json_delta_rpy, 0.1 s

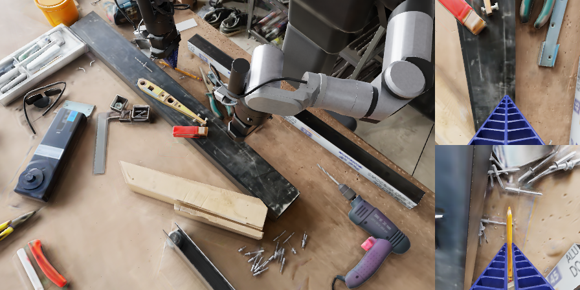R 386 -252 16, 3 12 -99, -94 -34 -7, 9. L 434 137 113, 0 -16 -99, -100 -4 0, 0. Camera 788 435 959, -30 -34 -89, -75 66 -1

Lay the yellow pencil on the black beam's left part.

{"right": {"grip": 0.00}, "left": {"position": {"x": -8.9, "y": -23.7, "z": -0.7}, "rotation": {"roll": 0.3, "pitch": 0.3, "yaw": -1.7}, "grip": 0.32}}
